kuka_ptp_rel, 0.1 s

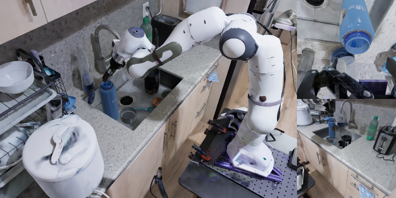R joints 3 20 6 -109 -7 160 4, 737 125 334, 50 8 -86, -15 99 1, 88. Camera 49 772 1095, 39 -58 -71, -83 -56 0

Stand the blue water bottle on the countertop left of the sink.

PTP_REL {A1 0.41, A2 2.19, A3 -0.47, A4 1.21, A5 -0.22, A6 0.98, A7 0.16}
